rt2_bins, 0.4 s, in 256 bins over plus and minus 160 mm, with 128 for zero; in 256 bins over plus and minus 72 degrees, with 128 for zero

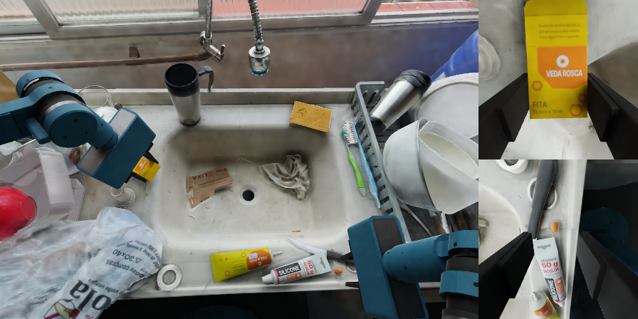R 362 -284 73, 0 0 -100, -100 0 0, 40. L 605 151 41, 5 -18 -98, 86 -49 14, 43. Camera 342 -40 615, 44 -5 -89, -4 -100 4

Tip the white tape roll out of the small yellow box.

0 128 128 128 128 128 128 112 124 122 133 128 128 128 108
